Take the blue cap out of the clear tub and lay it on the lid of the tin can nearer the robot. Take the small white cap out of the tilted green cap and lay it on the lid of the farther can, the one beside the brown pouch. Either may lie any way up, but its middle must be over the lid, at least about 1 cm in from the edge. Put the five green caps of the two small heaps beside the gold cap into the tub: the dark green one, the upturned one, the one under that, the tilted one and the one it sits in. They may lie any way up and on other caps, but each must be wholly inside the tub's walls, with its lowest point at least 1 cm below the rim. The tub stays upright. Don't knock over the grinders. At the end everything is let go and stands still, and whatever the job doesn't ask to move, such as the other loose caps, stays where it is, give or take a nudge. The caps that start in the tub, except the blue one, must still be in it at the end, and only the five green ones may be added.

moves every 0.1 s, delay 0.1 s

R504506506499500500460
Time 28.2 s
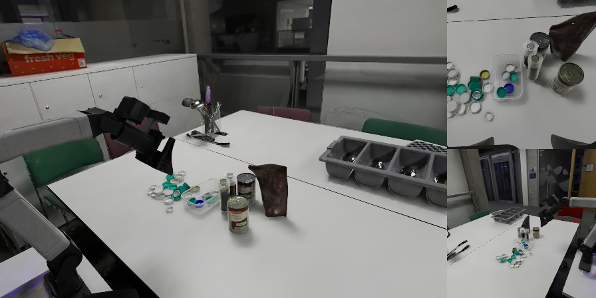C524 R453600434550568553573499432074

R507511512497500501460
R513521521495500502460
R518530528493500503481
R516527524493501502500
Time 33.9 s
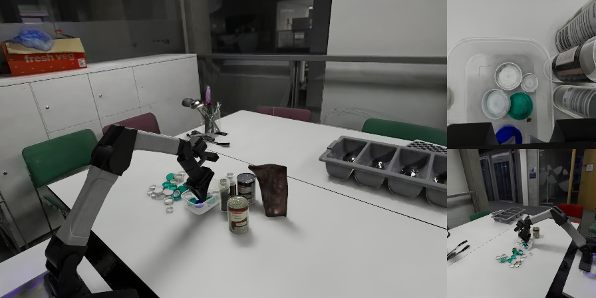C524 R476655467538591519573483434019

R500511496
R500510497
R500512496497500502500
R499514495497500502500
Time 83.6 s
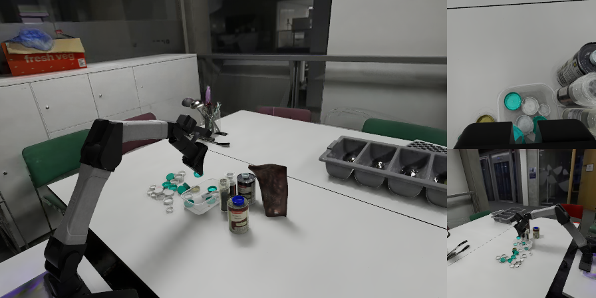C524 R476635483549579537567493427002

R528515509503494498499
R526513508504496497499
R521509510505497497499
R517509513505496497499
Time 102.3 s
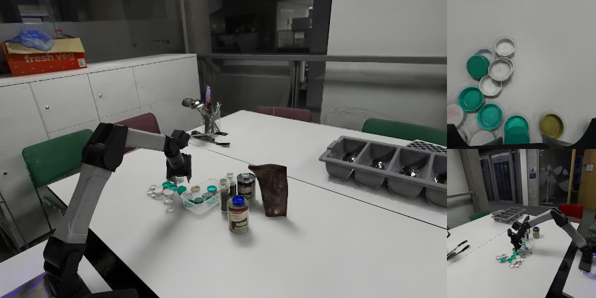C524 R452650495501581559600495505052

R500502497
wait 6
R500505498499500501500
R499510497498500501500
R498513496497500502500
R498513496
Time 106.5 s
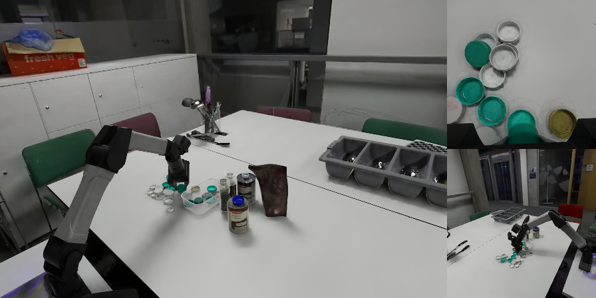C524 R451655493498584554600499505035

R536432487501522500500
R541447479500524500500
R542462473498524502500
R532475474497520502500
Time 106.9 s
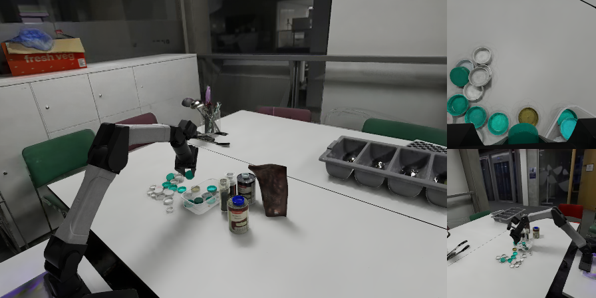C524 R462640493509582556599498488035

R529492478498519502500
R527510482498519502500
R524519483498518503500
R519527488498515502500
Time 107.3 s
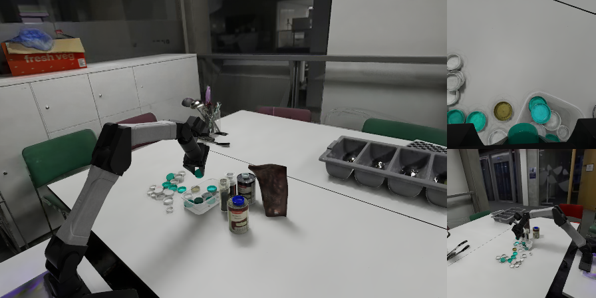C524 R473637487518583554596498471035

R516531489498513502500
R512529492499511501500
R510523495500510500500
R509517497501508499500
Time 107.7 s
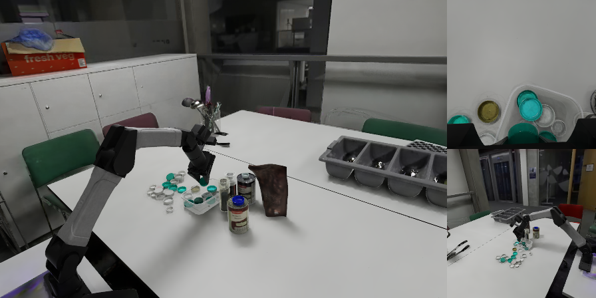C524 R476645484521584550592500461035

R509512499501507499500
R508511498501506500500
R506512497500505500500
R505514496499504500500
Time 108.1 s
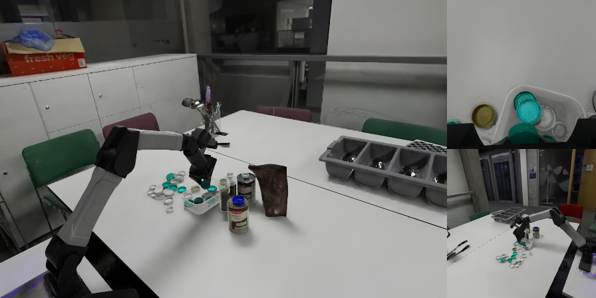C524 R477648485523583550591500458035

R504515495499504501500
R503514495499504501500
R503510495499504501500
R503507495499504501500
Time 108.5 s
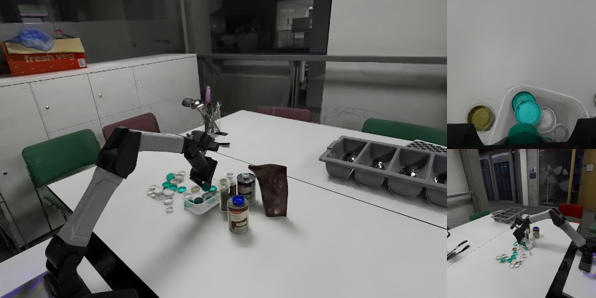C524 R478651485524584550591500458035

R503505496499503500500
R503504496499503500500
R503504496499503500500
R502504496499503501500
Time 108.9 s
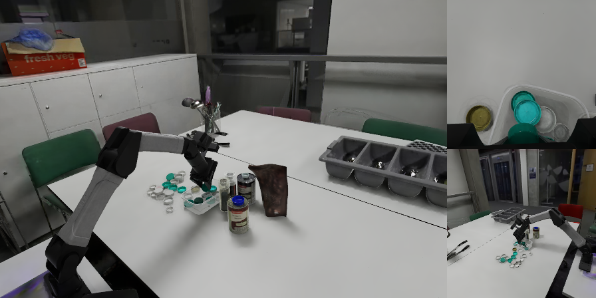C524 R478651485524584549590499457035

R501504497
R500504498
R499502499
hold
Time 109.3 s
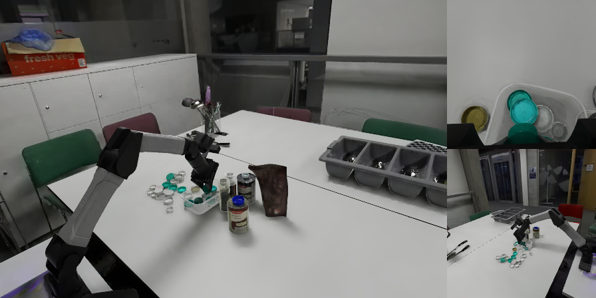C524 R479652484525584548589500455035

hold
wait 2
R499499500500499500514
R499499500500499500514
R499499500500499500511
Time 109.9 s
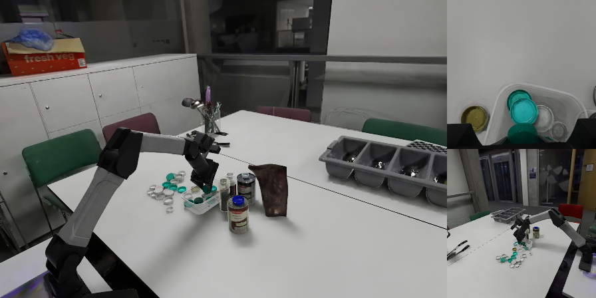C524 R479652484525584548589500454045

hold
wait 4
R499477502502500498500
R498455504504499496500
R492443507505498496500
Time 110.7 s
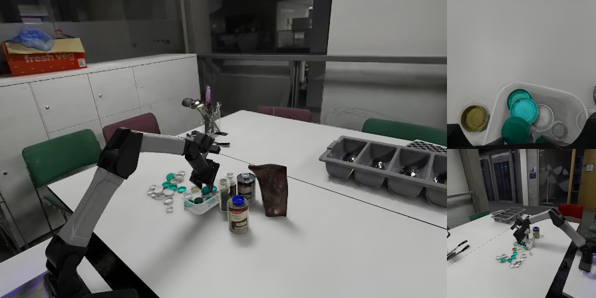C524 R478653483524585547589500454048

R489430511506498496500
R480430520508497495500
R469439527508496495500
R466456523506496497500
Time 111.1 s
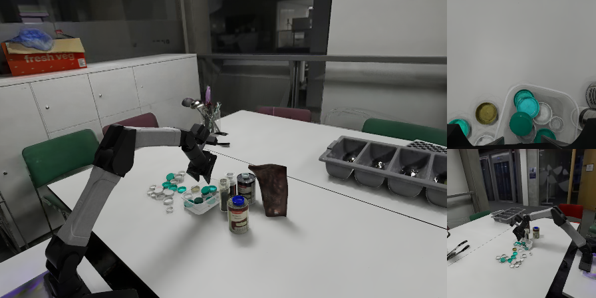C524 R475642485525583549590499456048

R466478522504497498500
R469492520503498499500
R471500519503499499500
R479497517504500498500
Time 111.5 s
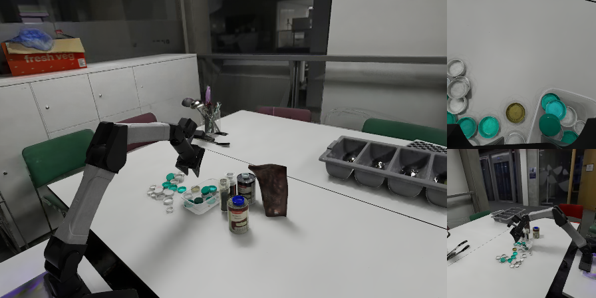C524 R464640491521583551592499462048

R485500517505501498500
R491501516506501497500
R494504515505501498500
R495504514505501498500
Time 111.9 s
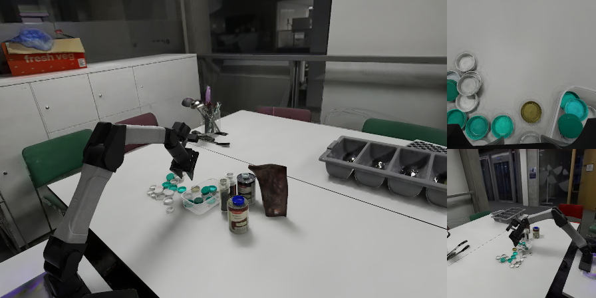C524 R458644493520584550593499463048

R495502515505501498500
R496505513504501498500
R496507510
R498508509
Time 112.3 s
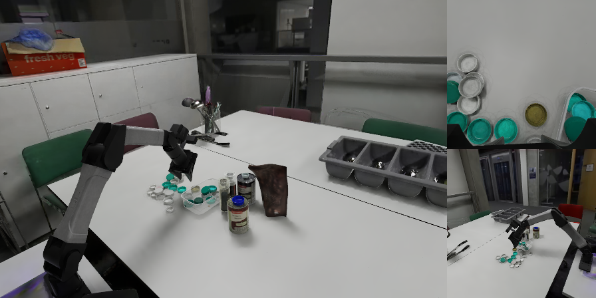C524 R456646495521583552593499463048

R498510508
R498510508501501500500
R498510508
R498507508
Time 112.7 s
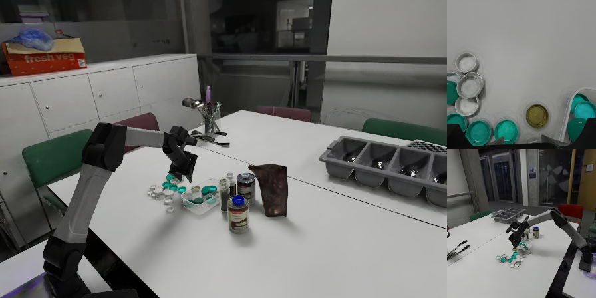C524 R456648495522583552593499463048

R498503508
R499499509503500499500
R499498509503500499500
R498498508
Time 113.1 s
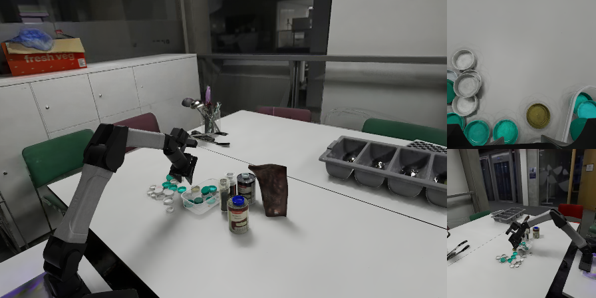C524 R456650495521583551593499463048

R498499508
R498499507
R499500505
R500500502
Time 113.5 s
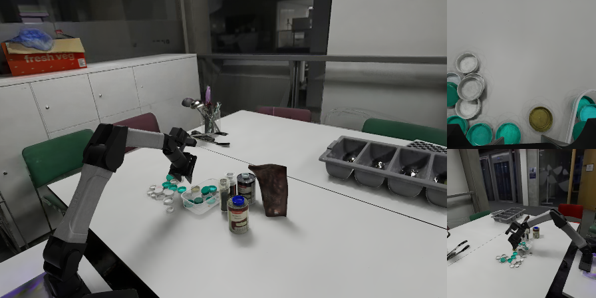C524 R455650497522582553593499463048

R502501501
R502500500
hold
hold
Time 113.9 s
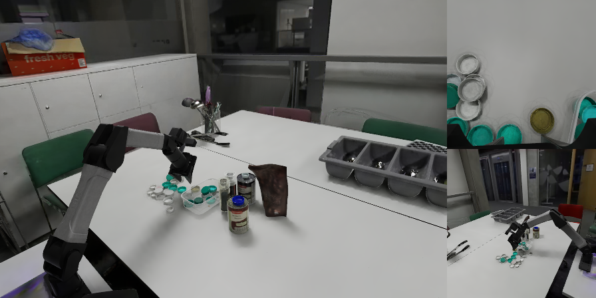C524 R455650497522582553593499463048

R501498500
R501498500
R500500500500500500472
R499502501500500501472
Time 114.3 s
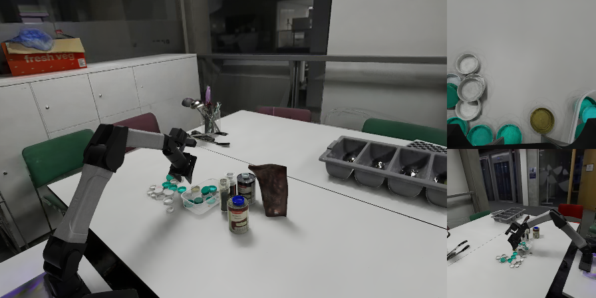C524 R455650497522582553593499463042

R499506500499500501484
R498510500498500501506
R498514499497500502500
R498514499497500502500
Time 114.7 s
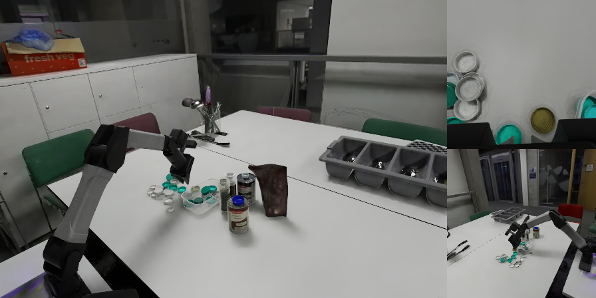C524 R455652497521583552593499463020

R498510499
R497508498
R497507498498500501500
R497508498
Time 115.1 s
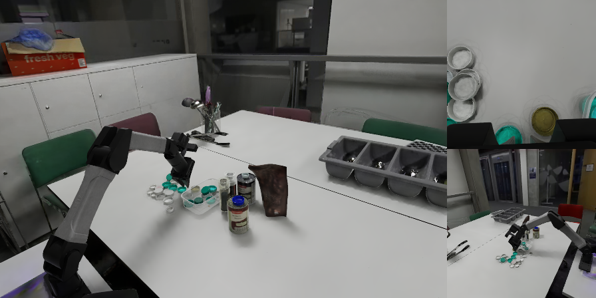C524 R455656497520584550593500463020

R497509498
R497510498498500501500
R497510498
R497508498
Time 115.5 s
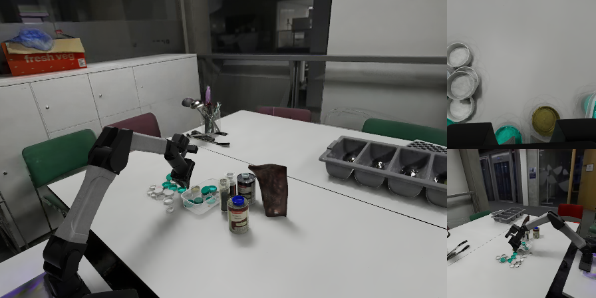C524 R455658496520585549593500463020

R497506498
R497505498
R497505497
R496506497
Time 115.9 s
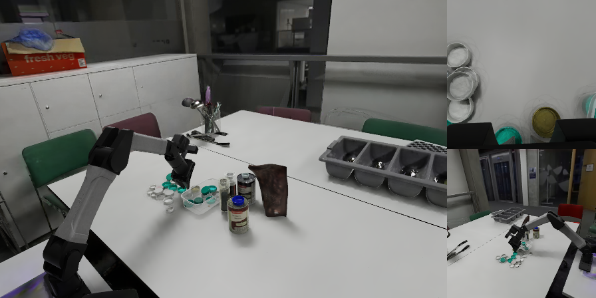C524 R455658497520585549593500462020

R496506497
R497505497
R497503498
R498501499
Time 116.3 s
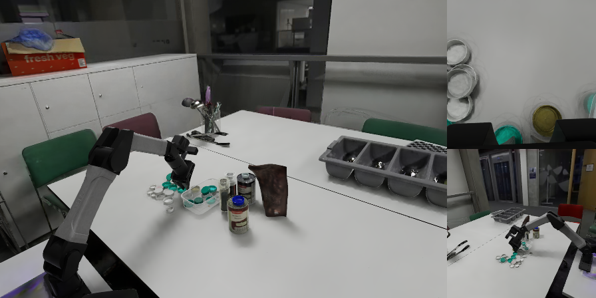C524 R455659496520585549593500462020

hold
hold
hold
hold
R500499500499500500481
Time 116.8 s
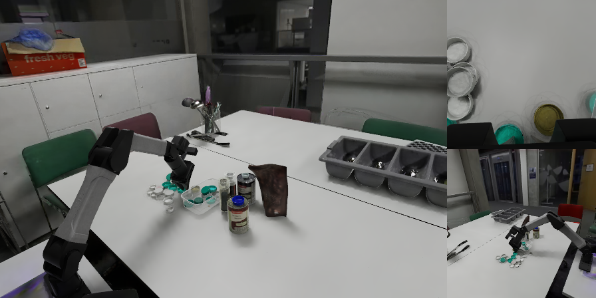C524 R454660496520585548593500463020

R500499500499500500481
R500499500499500500492
hold
hold
